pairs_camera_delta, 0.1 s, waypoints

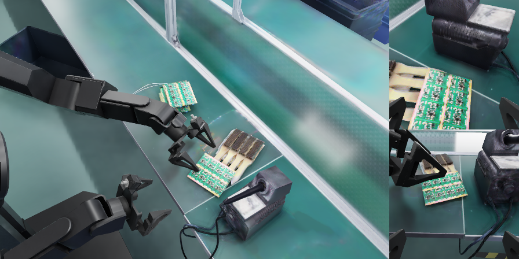R -96 174 820, 79 -14 60, 54 63 -56, 99. L 27 78 923, 72 68 12, -49 63 -61, 99. Camera 863, 0 -65 -76

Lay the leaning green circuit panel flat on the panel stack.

R: position x=+0 y=+0 z=+0 rotation rx=+0.0 ry=-0.1 rz=+0.1 | L: position x=+13 y=+21 z=+22 rotation rx=+7.9 ry=-0.8 rz=+8.1
